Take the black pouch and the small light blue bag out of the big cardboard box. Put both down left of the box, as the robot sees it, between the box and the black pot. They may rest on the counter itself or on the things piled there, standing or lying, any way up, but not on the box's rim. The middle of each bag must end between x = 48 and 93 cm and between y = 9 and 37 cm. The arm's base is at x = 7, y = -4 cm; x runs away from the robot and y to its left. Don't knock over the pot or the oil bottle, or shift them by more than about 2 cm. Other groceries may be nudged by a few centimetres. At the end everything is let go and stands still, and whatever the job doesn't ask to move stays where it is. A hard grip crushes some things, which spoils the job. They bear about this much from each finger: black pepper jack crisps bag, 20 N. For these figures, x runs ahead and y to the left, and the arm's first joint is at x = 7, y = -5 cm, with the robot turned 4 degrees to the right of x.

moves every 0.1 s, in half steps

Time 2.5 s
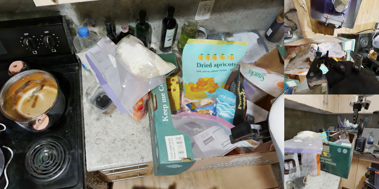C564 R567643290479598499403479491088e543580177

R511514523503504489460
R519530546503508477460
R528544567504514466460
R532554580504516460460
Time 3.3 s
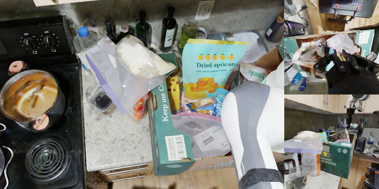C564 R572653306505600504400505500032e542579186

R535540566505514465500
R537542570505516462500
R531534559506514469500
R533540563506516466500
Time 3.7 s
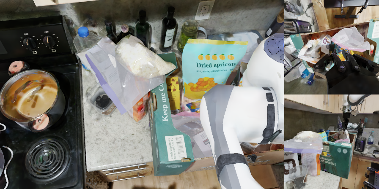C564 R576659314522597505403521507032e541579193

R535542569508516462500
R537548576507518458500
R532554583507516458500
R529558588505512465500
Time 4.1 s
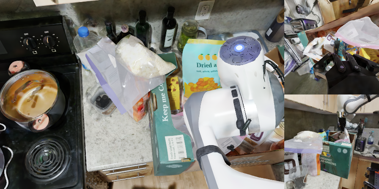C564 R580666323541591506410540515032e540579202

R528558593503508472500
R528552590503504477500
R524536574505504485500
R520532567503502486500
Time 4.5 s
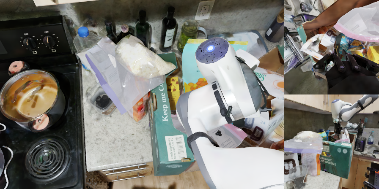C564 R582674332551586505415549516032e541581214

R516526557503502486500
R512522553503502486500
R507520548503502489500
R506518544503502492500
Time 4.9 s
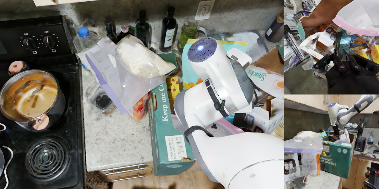C564 R583679337555583505417554517032e541583221

R505514540503500492500
R506510535503500492500
R505510534503500492500
R504510533503500492500
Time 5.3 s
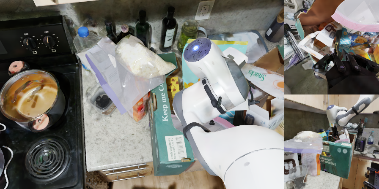C564 R584681340557582505419556517032e541584224

R504510533504500493500
R502506528503500494500
R502502526
R502498523
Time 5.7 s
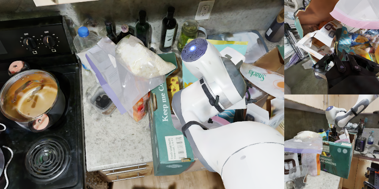C564 R584682341558581505419557516032e541585226

R502496520
R502496517
R501496516
R501498513
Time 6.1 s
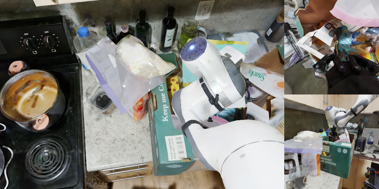C564 R584682343559580506420558517032e541585227

R501500510
R501500504
hold
hold
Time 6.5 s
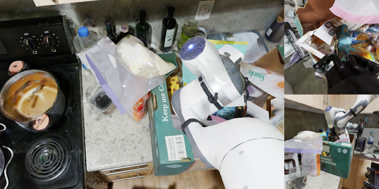C564 R584682344560580506420558517032e541586228

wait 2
R516524499500500492500
R525548501500500483500
R530562499499500482500
R530568499499500487500
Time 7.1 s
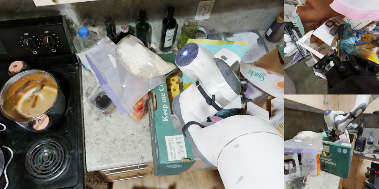C564 R587687344566575506425564517032e541587231

R528560501499500493500
R530546499
R524530499
R523522500
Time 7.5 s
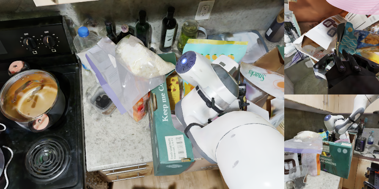C564 R591694344568573505427566517032e542590235

R520518500
R520518500
R520518500
R520520500
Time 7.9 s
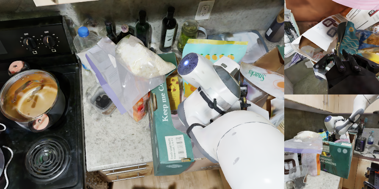C564 R593696345568573505427567517032e542590236

R520520500
R517518500
R514512500
R510510502
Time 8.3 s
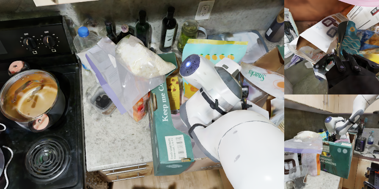C564 R594697345568573505427567517032e543591237

R508508500
R507508502
R508508500
R507508499
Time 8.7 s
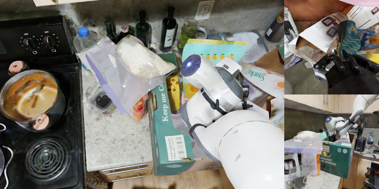C564 R595697345568573505427566517032e543591237

R504506499
R503506497
R499504496
R497504497
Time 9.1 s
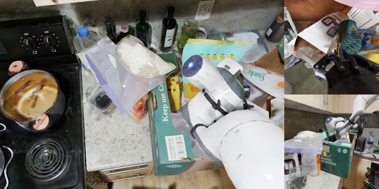C564 R595698345568574505427566517032e543591238

R497502497
hold
R497498497
R497498497
R497498497
R499496499
R499496499
R499496499501500499483
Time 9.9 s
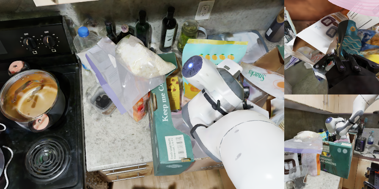C564 R595699345567574505427566517030e543591238

R499496499501500499483
R499496499501500499486
R497496497
R497496497
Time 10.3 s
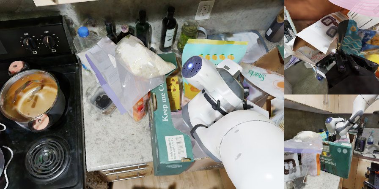C564 R595699345568573506427566517015e543591238

R497496497
R497498497
hold
hold
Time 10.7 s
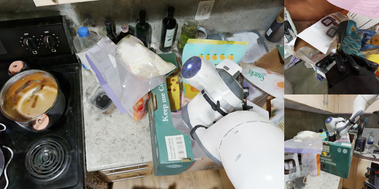C564 R595698345568573506427566517015e543591237

hold
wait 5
R501498501500500500493
R501498501500500500493
R501500501500500500493
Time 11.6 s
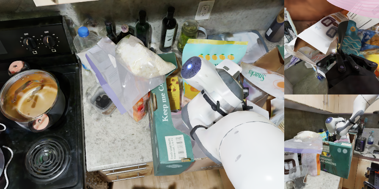C564 R595698345568573506427566518009e543591237

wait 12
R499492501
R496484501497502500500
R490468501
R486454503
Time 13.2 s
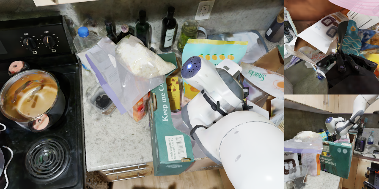C564 R595698345568573506427566518008e543591237

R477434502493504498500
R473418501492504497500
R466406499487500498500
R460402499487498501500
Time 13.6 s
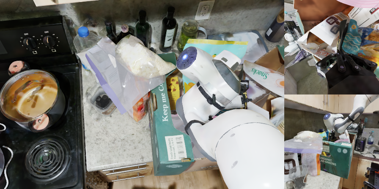C564 R592687347570571505429568518008e541589235

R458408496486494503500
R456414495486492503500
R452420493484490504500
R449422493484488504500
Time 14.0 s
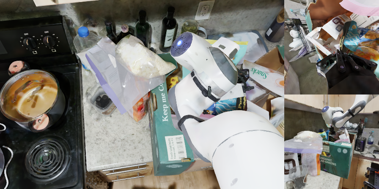C564 R586674348570571506429569512008e539587230

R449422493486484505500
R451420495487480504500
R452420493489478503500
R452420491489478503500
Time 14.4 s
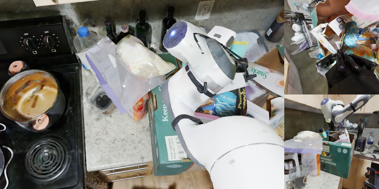C564 R580662349570571511428570503008e538585225

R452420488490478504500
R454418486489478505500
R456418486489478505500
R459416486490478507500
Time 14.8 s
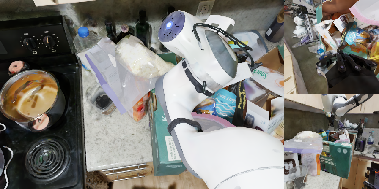C564 R575650350567572518428569494008e538582219

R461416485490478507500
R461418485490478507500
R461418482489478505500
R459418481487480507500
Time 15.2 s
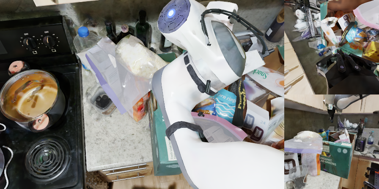C564 R571637349564573525428568485008e537581213

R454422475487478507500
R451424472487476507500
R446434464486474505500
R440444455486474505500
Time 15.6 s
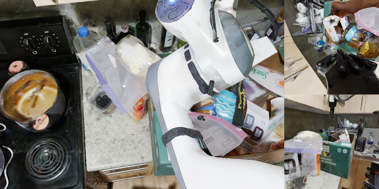C564 R565625346560575530429566476008e537579207

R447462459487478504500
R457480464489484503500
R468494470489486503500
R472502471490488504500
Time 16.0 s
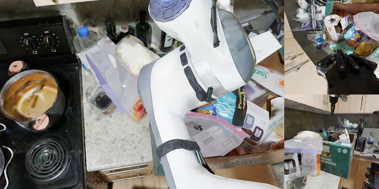C564 R560620343557575533431566469008e537579202

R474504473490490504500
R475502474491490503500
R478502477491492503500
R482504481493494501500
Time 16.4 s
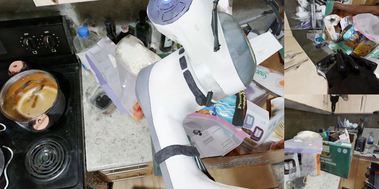C564 R559619342556576534432565467008e537579200

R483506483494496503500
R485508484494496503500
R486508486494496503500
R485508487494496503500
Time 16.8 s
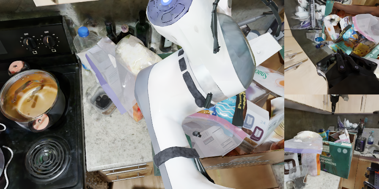C564 R558620341555576534432565466008e537579200

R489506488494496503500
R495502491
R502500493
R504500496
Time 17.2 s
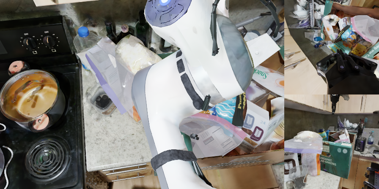C564 R556620340554577533432563463008e537579199

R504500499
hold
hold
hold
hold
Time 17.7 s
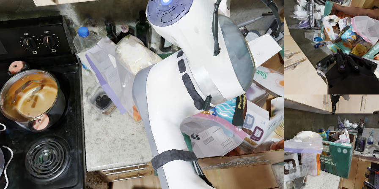C564 R557620340554577533432563463008e537579199

R513526505501512501520
R527552508504524504520
R537576512507536504518
R543590519508542506508
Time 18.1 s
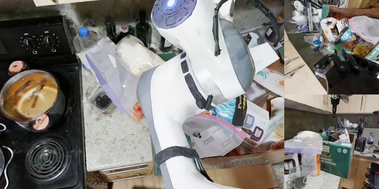C564 R560627339555579527427562471028e537579201

R535576522508536503500
R538572525510536502500
R541570525511538500500
R538558525510532499500
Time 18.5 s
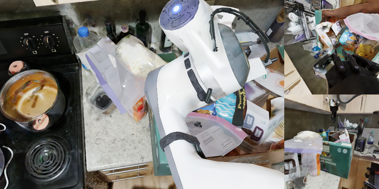C564 R565639340556580519421559485028e537580207

R542564526511536497500
R545570526513538499500
R539556526511532497500
R542560526511536497500
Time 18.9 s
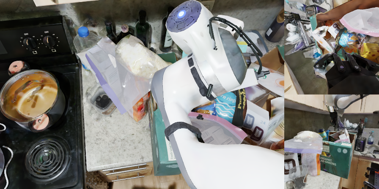C564 R570649340557581511418557500028e538581213

R543564531513540499500
R546572531513538499500
R549580534510532499500
R540568533509522497500
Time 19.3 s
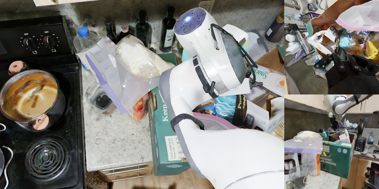C564 R576661340557582503418556515028e539582219

R536570535507514496500
R533566532509508495500
R532562530509504495500
R531558526507502493500
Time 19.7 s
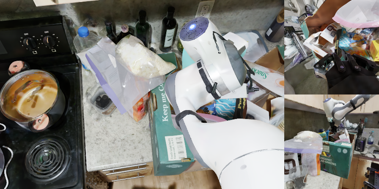C564 R579671342556583501419555519028e540584224

R524540522507500493500
R519532517507500493500
R517528517507500493500
R517526517507500493500
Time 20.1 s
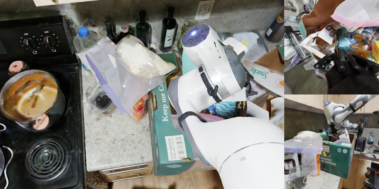C564 R581676342556583501419555519028e540585226

R517526517506500494500
R517526517506500494500
R517524517507500493500
R517524517507500493500
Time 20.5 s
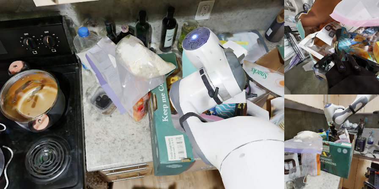C564 R582679342556583501419555519028e541586227

R515522516507500493500
R514518517506500494500
R511512517506500494500
R511506517507500493500
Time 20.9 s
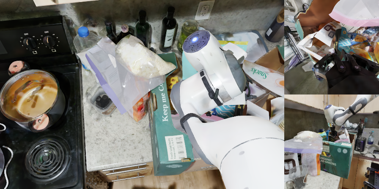C564 R583681342556583501419555519028e541586228

R510504519507500493500
R510504519507500493500
R510504519507500493500
R507506513504500496500
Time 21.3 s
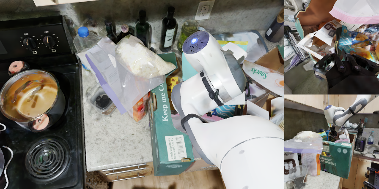C564 R584681343558582503420556520028e541586228

R503504509
R500502506
R498498504
R497496503
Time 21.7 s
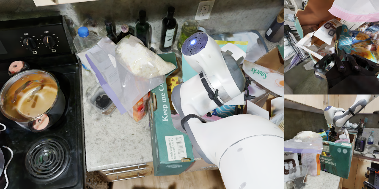C564 R584682344558581503420557521028e541586229

R499496501
hold
R501496501
R501496501
hold
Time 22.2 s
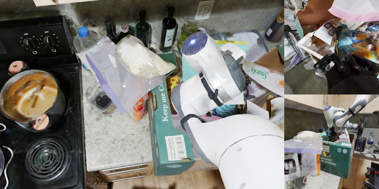C564 R584681344559581504420557521028e541586229

hold
hold
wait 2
R514528500499500490500
R527550502499500482500
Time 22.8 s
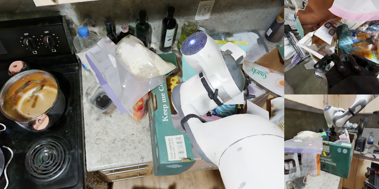C564 R585682345560580504422558521028e541587230

R531562501499500479500
R531568501499500484500
R527560502500500492500
R525548503
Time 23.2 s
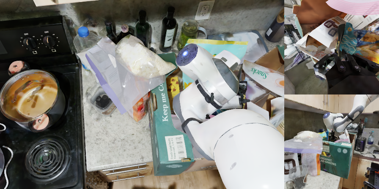C564 R590691345567574502427565520028e541590235

R521532502
R518524502
R516520502
R514520503
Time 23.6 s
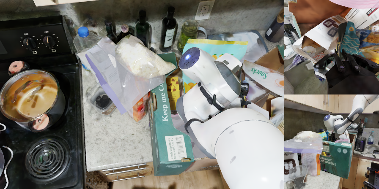C564 R593694345567574502427566520028e542591237

R513522502
R513522502
R516524502
R513520502
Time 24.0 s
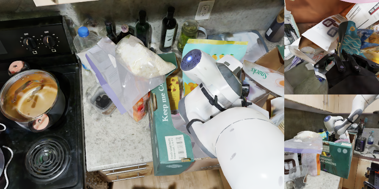C564 R594696345567574502427566520028e542591238

R510516502
R507512502
R504508502
R503506500
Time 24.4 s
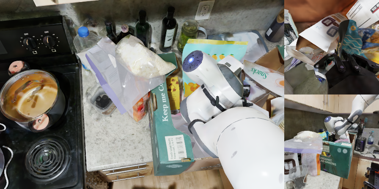C564 R596697346567574503427565520028e542592239

R500504497
R497504497
R496502496
R496500496
